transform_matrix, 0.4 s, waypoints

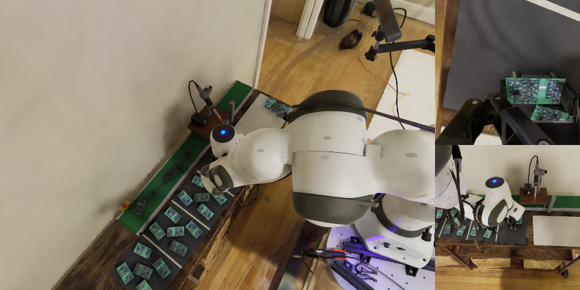R 528 11 27, 3 -17 -99, 97 24 -1, 61. Camera 311 430 993, 27 -43 -86, -85 -53 0
matrix: -0.235 0.971 0.035 0.528 0.957 0.237 -0.167 0.011 -0.170 -0.006 -0.985 0.027; gripper: 0.061

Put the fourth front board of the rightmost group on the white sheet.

matrix: -0.244 0.969 0.035 0.523 0.954 0.247 -0.169 -0.023 -0.172 -0.008 -0.985 0.081; gripper: 0.021
